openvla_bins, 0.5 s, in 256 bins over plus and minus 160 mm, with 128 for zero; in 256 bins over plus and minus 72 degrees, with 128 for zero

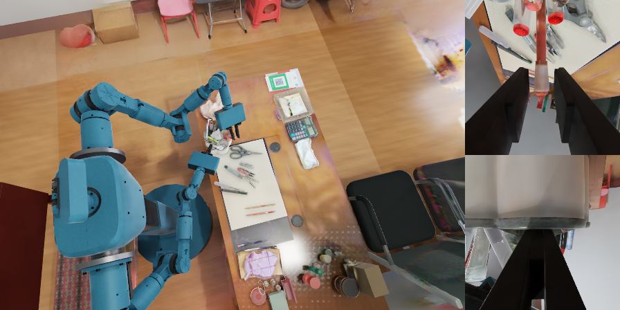R -116 -42 1345, 25 -73 63, -96 -26 8, 0. L 15 -94 1279, 23 85 47, 85 -41 33, 19. Camera 1362, 0 -31 -95

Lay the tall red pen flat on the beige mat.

128 128 128 128 128 128 0 129 127 126 127 127 128 0
